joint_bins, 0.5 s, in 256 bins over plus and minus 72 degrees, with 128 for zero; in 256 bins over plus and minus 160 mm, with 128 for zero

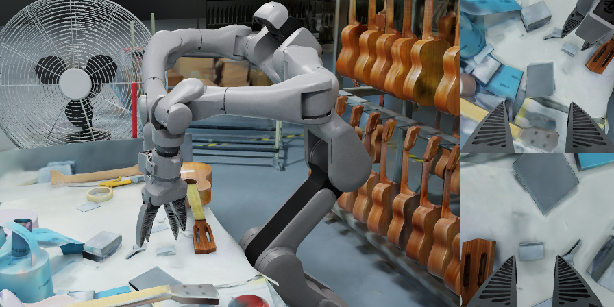R joints 47 5 -120 -77 104 -62 1, 412 80 56, -1 1 -100, 98 -22 -1, 75. L joints -37 80 90 -120 -21 58 -69, 464 311 187, 6 -16 -98, -94 -34 0, 118. Base. Camera 734 1521 853, -33 -88 -34, -94 35 0

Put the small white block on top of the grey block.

127 130 127 128 127 128 128 159 128 128 128 128 128 128 128 252 128 128 128
